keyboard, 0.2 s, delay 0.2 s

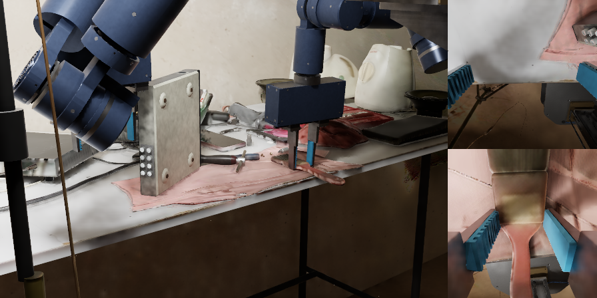R 153 372 1285, -3 100 6, 85 -1 52, 38. L -192 264 1046, 1 100 0, 78 -1 62, 92. Camera 394, 0 26 97, 100 0 0

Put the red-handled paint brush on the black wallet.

R> r11 w1 x38 L> x1
